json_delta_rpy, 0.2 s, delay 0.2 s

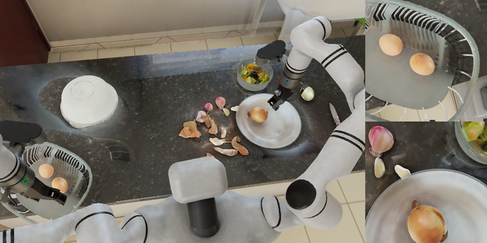R 362 -313 79, 0 -1 -100, 45 -89 0, 0. L 119 376 155, 0 0 -100, -27 -96 0, 62. Camera -137 69 883, 52 -7 -85, -13 -99 0

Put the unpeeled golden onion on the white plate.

{"right": {"position": {"x": 1.6, "y": 14.5, "z": 8.2}, "rotation": {"roll": 0.3, "pitch": 0.0, "yaw": 0.3}, "grip": 0.81}}
